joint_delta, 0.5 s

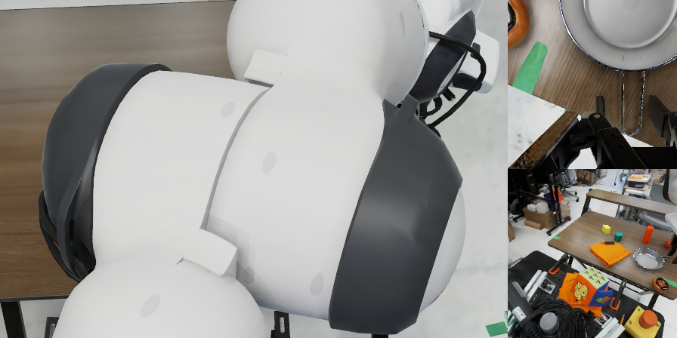R joints -13 45 -11 -96 13 136 30, 604 -251 42, -6 6 -100, 88 48 -2, 45. Camera 88 -87 930, 47 0 -88, 1 -100 0

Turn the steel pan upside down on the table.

R389701558873531179464499
